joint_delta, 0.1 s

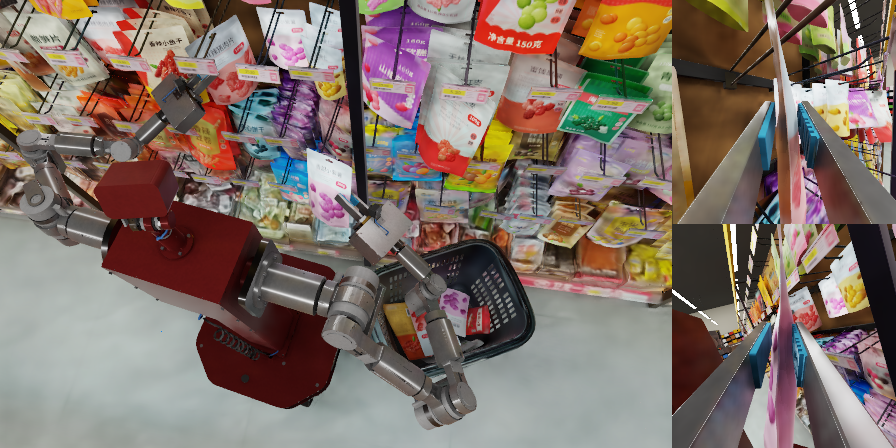R joints 73 -36 74 115 -9 44 -104, 240 -254 1040, 41 87 27, 87 -30 -38, 18. L joints 7 38 10 -125 -127 -46 55, 471 184 1095, 74 -58 34, -61 -79 -3, 19. Torso joints 28. Base. Head 19 26. Camera -217 -476 2044, 35 20 -92, 31 -95 -9

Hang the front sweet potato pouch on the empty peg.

R500500500500500500500485 L501506501502491491513487 B500500500 E500501
